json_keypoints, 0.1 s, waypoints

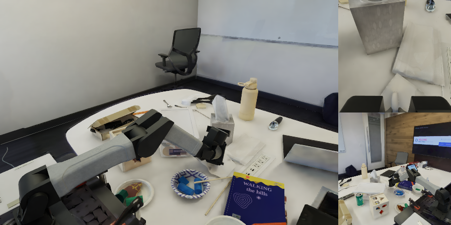R 668 -74 28, 82 22 -53, 26 -96 1, 7. Camera -23 -464 656, 64 63 -45, 70 -72 -2
{"arm": {"points": [570.2, -100.0, 92.3, 664.8, -61.0, 28.1, 671.9, -86.8, 28.4]}}

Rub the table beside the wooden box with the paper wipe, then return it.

{"arm": {"points": [572.4, -100.0, 78.0, 667.3, -65.6, 12.4, 672.1, -85.0, 12.2]}}
